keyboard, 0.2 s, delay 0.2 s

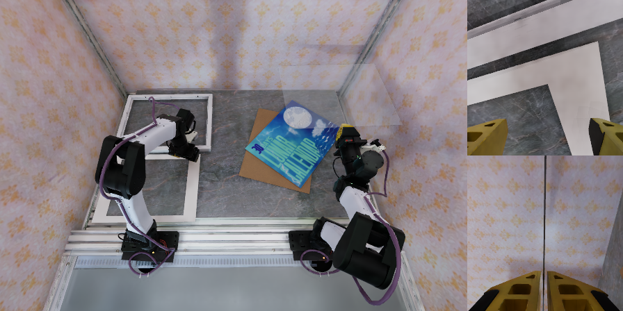R 386 603 453, -1 -7 100, -1 100 7, 2. L -203 803 444, -1 100 4, 96 2 -29, 60. Camera 852, 0 87 49, 100 0 0

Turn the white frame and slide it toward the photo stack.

R> x2 L> a31 r4 w14 e15 x7
